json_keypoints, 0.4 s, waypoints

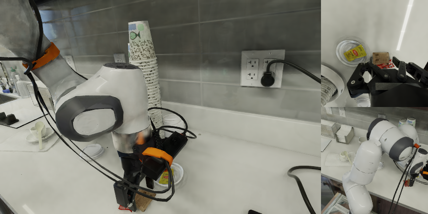R 434 -199 16, -2 2 -100, -98 -18 1, 76. Camera 215 -515 423, 67 64 -39, 65 -75 -11
{"arm": {"points": [436.5, -202.0, 136.1, 481.9, -191.0, 15.5, 387.0, -207.9, 16.8]}}

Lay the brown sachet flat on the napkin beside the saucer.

{"arm": {"points": [440.9, -205.9, 130.1, 487.8, -196.8, 9.9, 393.2, -215.4, 10.3]}}
